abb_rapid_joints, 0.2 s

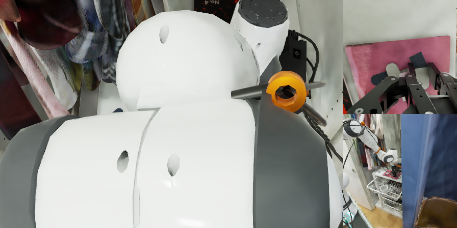R joints 32 34 -23 -119 25 150 -109, 579 77 17, 1 1 -100, -99 -17 -1, 26. Camera 149 61 869, 41 15 -90, 31 -95 -2
MoveAbsJ [31.5,33.8,-22.9,-118.7,24.7,150.5,-108.7], vmax, fine, tool0;
g_MoveTo 26.0;

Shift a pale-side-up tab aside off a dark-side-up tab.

MoveAbsJ [31.9,34.4,-23.2,-118.6,24.3,150.1,-108.2], vmax, fine, tool0;
g_MoveTo 0.1;
